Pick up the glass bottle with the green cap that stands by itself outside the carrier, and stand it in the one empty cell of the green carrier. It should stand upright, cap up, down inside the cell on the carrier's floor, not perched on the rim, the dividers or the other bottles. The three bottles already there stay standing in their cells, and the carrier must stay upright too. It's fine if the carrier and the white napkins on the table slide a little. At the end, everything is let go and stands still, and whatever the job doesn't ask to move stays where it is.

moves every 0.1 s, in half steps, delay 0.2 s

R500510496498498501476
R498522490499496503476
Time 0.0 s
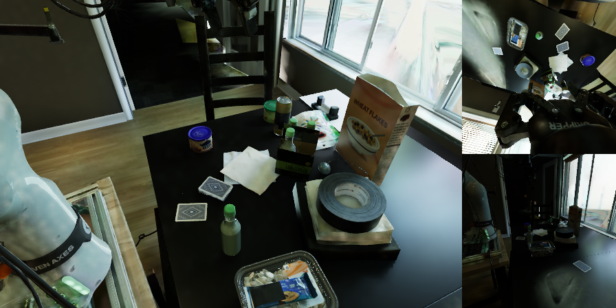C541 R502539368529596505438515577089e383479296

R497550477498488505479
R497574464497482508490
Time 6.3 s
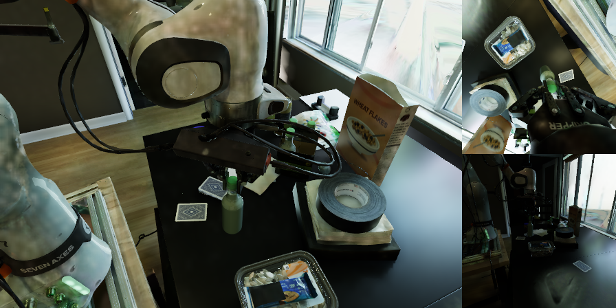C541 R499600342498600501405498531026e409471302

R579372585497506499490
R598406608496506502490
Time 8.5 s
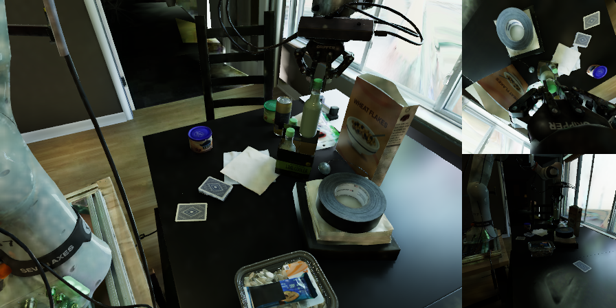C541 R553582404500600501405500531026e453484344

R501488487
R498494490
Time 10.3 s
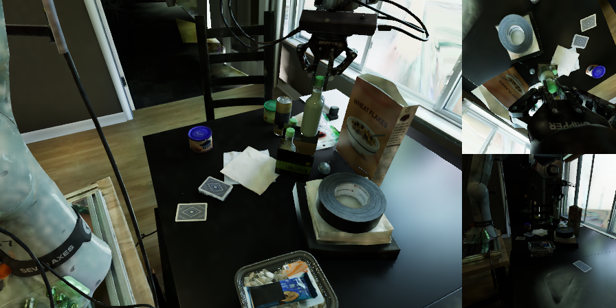C541 R553580402499600499406500533026e453484343

R520572520
R520570520
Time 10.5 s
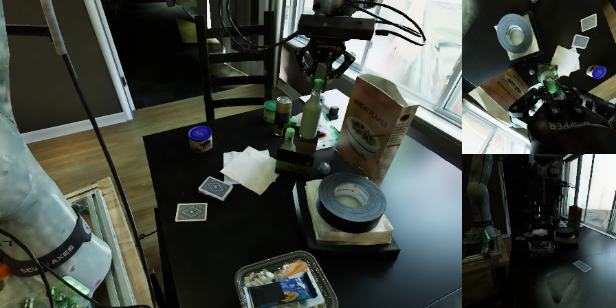C541 R552582402499600499405500533026e453484343

R520562515
R519548513
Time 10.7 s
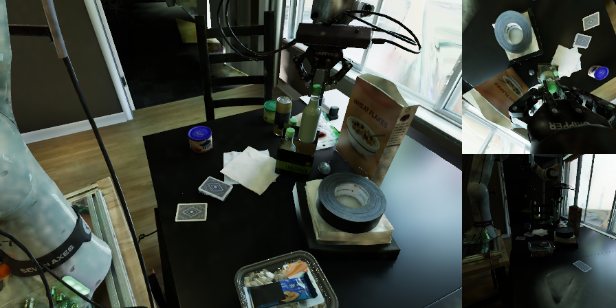C541 R553586403499600499405500532026e454485344

R516536511
R516524511
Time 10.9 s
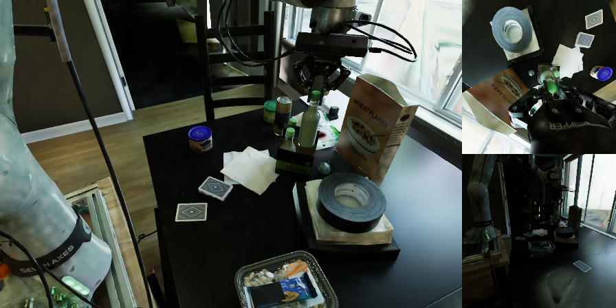C541 R553591403500600499405500532026e455486345

R513518510
R513516510
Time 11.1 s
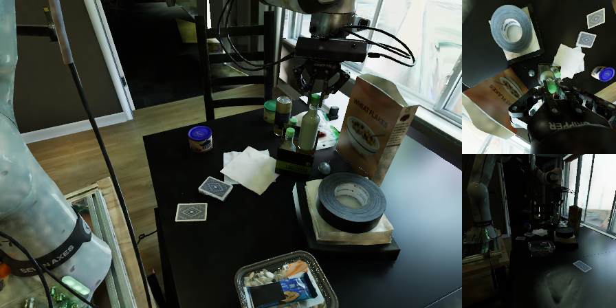C541 R553593403500600498405500532026e456487346

R513514510
R513514510
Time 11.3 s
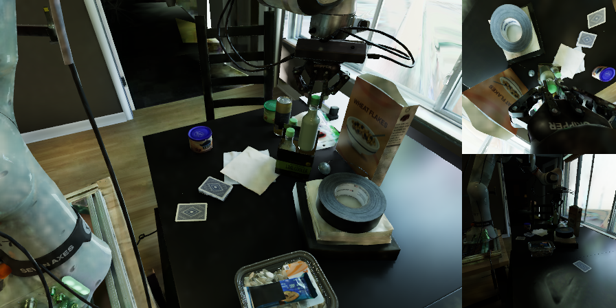C541 R553593403500600498405500532026e456487346

R513512510
R513512510
R513512510
R508510509
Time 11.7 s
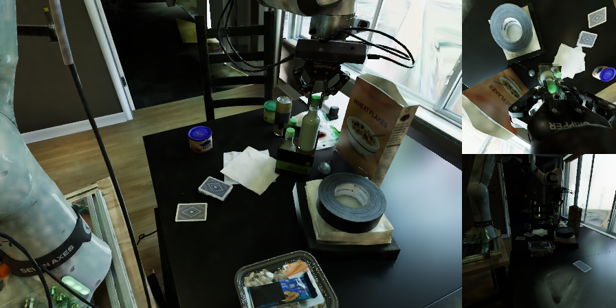C541 R554593403500600499405501532026e456487346

R508504508
R505500507
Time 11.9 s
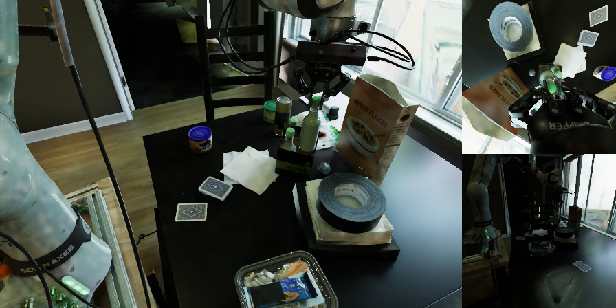C541 R554595404500600499405501533026e457487346

R504496505
R503494503
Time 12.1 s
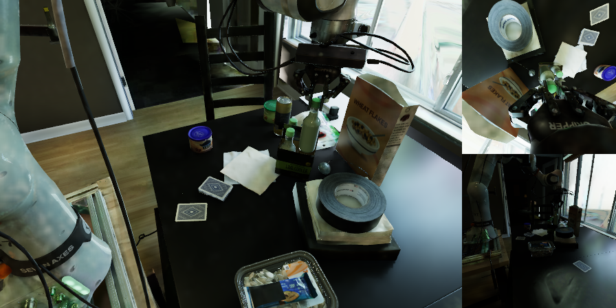C541 R554595404500600500406500533026e457488347

R501496502
hold
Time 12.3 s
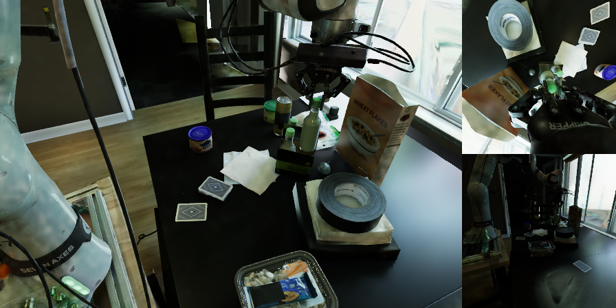C541 R555595405500600500406500533026e457488347

hold
R497502497
